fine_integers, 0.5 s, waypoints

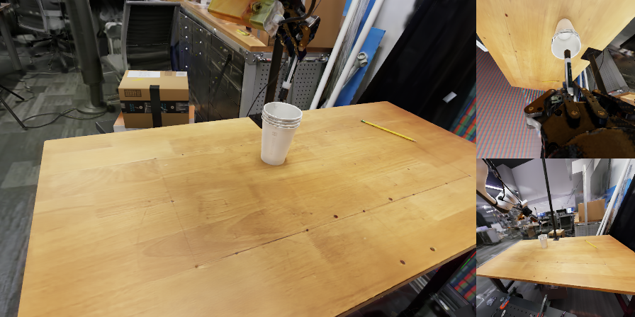R 612 84 260, 22 -59 -78, 93 36 -1, 17. Camera 99 393 383, 76 -32 -56, -32 -94 10
61187,8352,25973,14281,20980,-5182,1697

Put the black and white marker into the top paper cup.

60555,8036,19973,14209,20985,-5089,35
